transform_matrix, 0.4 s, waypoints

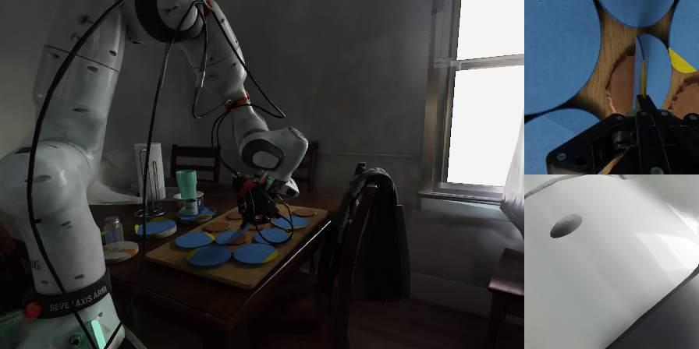R 492 89 74, -15 53 -84, -21 81 55, 2. Camera -123 -622 437, 69 69 -21, 70 -71 -4
matrix: -0.967 -0.208 -0.146 0.492 -0.254 0.810 0.529 0.089 0.008 0.549 -0.836 0.074; gripper: 0.002

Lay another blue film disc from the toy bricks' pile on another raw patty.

matrix: -0.967 -0.211 -0.142 0.494 -0.254 0.812 0.525 0.088 0.005 0.544 -0.839 0.065; gripper: 0.018
